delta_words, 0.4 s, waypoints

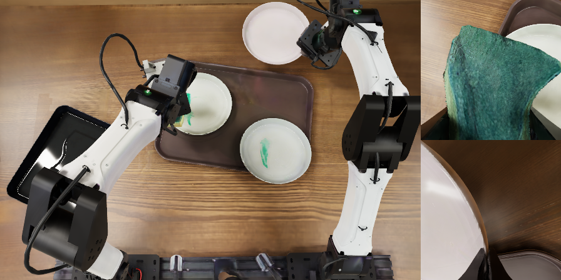R 248 817 517, -22 92 33, 76 37 -53, 3. L -107 784 355, -11 88 47, 96 -3 28, 52. Camera 904, 0 95 31, 100 0 0

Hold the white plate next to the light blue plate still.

R left 27 down 6 away 14 tipnear 4 cw 30 tipleft 5 close 3 L right 0 close 41
